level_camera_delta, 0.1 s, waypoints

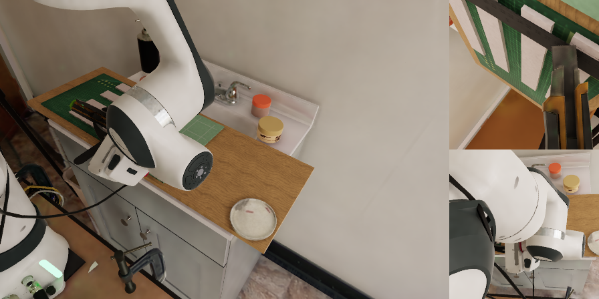R -251 430 521, -67 28 69, -46 58 -68, 31. Camera 533, 5 70 72, 100 -7 0

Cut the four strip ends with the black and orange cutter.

R502500503500500499480
